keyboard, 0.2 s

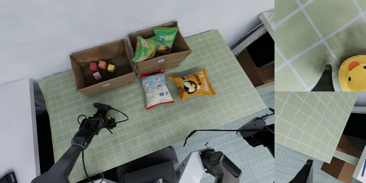R 468 508 24, 36 71 60, 43 -70 58, 100. L -173 744 36, 3 99 15, 97 1 -23, 64. Camera 763, 0 97 26, 100 0 0

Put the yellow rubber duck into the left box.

L> d1 x9
